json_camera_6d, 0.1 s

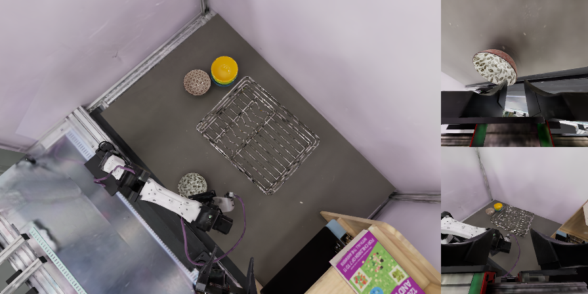R 32 268 692, 27 -95 15, 96 27 -4, 89. L -95 214 1106, -4 -11 99, 23 97 12, 38. Camera 1199, 0 -16 -99
{"right": {"position": [0.032, 0.268, 0.692], "rotation": [0.000, -0.155, -0.988, 0.962, 0.271, -0.042], "gripper": 0.089}, "left": {"position": [-0.095, 0.214, 1.106], "rotation": [0.973, -0.232, 0.008, 0.230, 0.966, 0.120], "gripper": 0.038}}

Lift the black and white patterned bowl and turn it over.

{"right": {"position": [0.032, 0.269, 0.692], "rotation": [0.000, -0.157, -0.988, 0.961, 0.272, -0.043], "gripper": 0.089}, "left": {"position": [-0.096, 0.213, 1.122], "rotation": [0.974, -0.227, 0.024, 0.222, 0.967, 0.124], "gripper": 0.039}}
